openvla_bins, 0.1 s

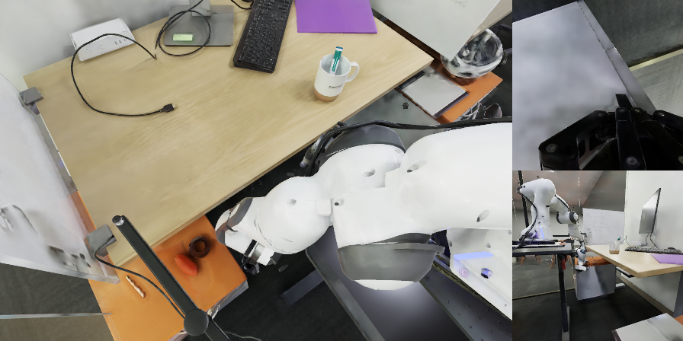R -41 330 949, -32 71 63, 37 70 -61, 0. Camera 676, 1 -45 -89

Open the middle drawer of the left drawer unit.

128 128 128 128 128 128 0
